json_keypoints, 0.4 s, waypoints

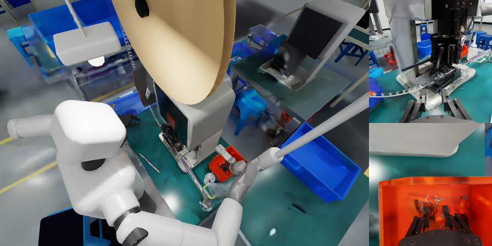R 520 -188 32, 18 43 -89, 97 4 22, 23. L 228 283 179, 74 -67 -8, -68 -74 1, 26. Camera 109 -334 1049, 32 43 -84, 80 -60 0
{"right": {"points": [497.9, -239.1, 138.1, 499.0, -188.8, 27.1, 540.9, -187.1, 36.6]}, "left": {"points": [139.8, 364.0, 187.9, 212.5, 266.2, 179.0, 243.5, 300.1, 178.7]}}

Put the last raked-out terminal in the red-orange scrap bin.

{"right": {"points": [436.4, -215.3, 258.8, 434.3, -158.5, 150.7, 475.4, -146.2, 166.0]}, "left": {"points": [139.7, 364.0, 187.8, 212.5, 266.3, 179.0, 243.4, 300.1, 178.6]}}
